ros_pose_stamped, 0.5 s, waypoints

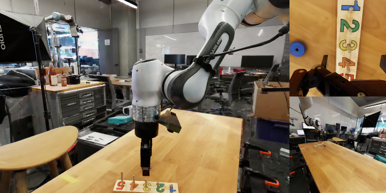R 500 362 88, -1 0 -100, -46 89 1, 88. Camera 238 803 435, 51 -84 -21, -85 -52 0
pose: {position: {x: 0.5001, y: 0.3622, z: 0.0878}, orientation: {x: 0.237, y: -0.971, z: -0.003, w: 0.003}}
gripper: {position: 0.0876}

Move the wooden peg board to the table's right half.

pose: {position: {x: 0.5039, y: 0.3630, z: 0.0110}, orientation: {x: 0.226, y: -0.974, z: 0.002, w: 0.002}}
gripper: {position: 0.0877}
